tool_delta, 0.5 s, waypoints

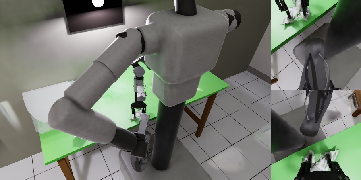R 24 816 726, 1 88 -48, -100 -1 -4, 37. L 38 850 510, 9 90 42, 98 -1 -20, 58. Camera 837, 0 65 76, 100 -1 0

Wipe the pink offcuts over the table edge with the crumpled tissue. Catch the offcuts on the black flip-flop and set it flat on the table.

R507496508502501498499 L523488518501501500460
